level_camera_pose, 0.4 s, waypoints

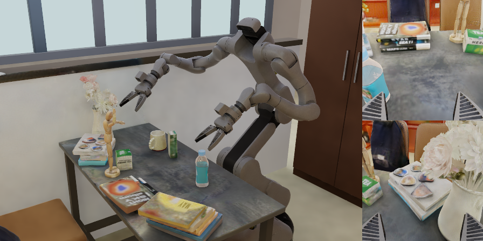R -296 660 2026, -54 57 -61, -75 0 66, 119. L 108 728 1666, -70 59 -40, -49 0 87, 103. Camera 868, 0 34 94, 100 0 0
R426665757446557439425500566119 L527682666430559460451500587103

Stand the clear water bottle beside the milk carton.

R426665757446557439425500566120 L530686636438559448436499576104
